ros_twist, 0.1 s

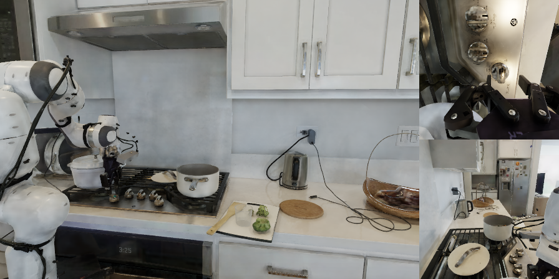R 306 373 65, 1 1 -100, -70 -71 -2, 56. Camera 53 -810 489, 55 82 -16, 83 -55 0

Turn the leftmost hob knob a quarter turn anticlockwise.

twist: {linear: {x: -0.044, y: -0.044, z: 0.096}, angular: {x: 0.00, y: 0.00, z: 0.00}}
gripper: {position: 0.056}
